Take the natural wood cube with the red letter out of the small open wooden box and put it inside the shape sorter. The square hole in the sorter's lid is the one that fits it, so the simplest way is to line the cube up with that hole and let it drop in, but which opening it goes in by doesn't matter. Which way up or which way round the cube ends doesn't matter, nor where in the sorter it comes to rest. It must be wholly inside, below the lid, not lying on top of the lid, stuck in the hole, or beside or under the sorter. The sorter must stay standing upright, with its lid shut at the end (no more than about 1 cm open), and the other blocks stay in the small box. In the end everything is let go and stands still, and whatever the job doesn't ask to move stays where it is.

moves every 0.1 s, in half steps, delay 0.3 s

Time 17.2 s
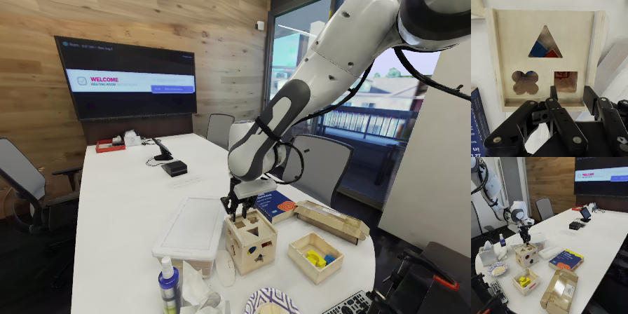C520 R505608386499600500410499456045e574469325

R519442488499500496522
R520482490500500494513
R518504491498500493500
R515508494498498493500
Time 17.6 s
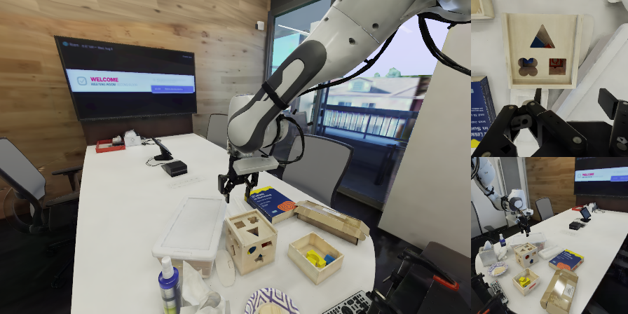C520 R504590386497600500410498455080e580460321

R511506498500498494500
R506502502
R503500503
hold
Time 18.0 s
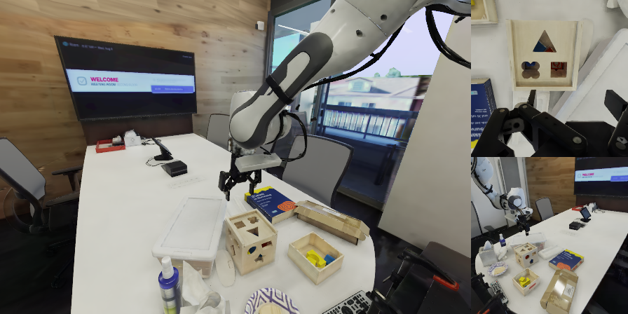C520 R505589385498600499411498455088e581458320

hold
hold
R497500503
R497500503
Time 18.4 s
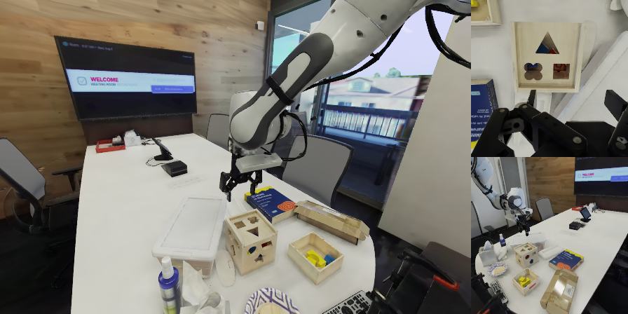C520 R506590385500600500411500455088e581458320

R497500503
R497500503
hold
hold
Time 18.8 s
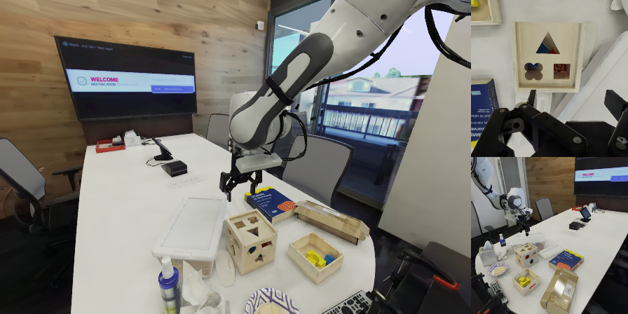C520 R506589385500600500411500455088e581458320

hold
hold
hold
hold
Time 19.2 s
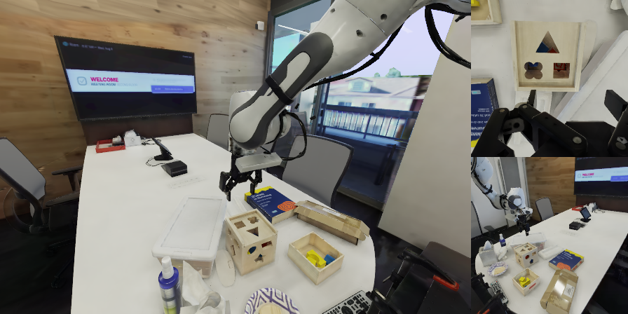C520 R506589385500600500411500455088e581458320

hold
hold
hold
hold
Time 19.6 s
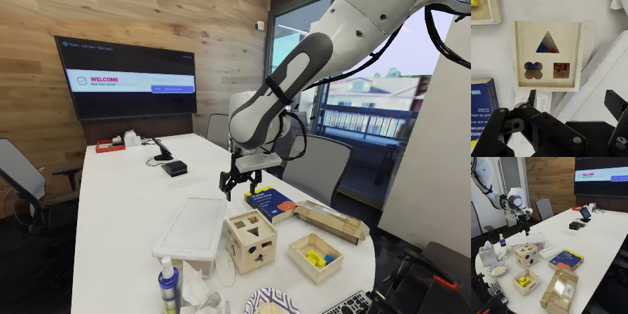C520 R506589385500600500411500455088e581459320

hold
hold
hold
hold
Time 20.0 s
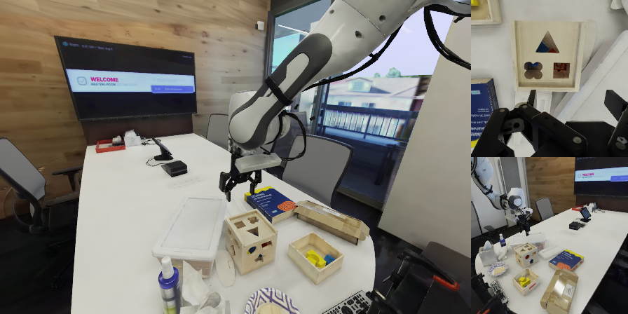C520 R506590385500600500411500455088e581459320

done
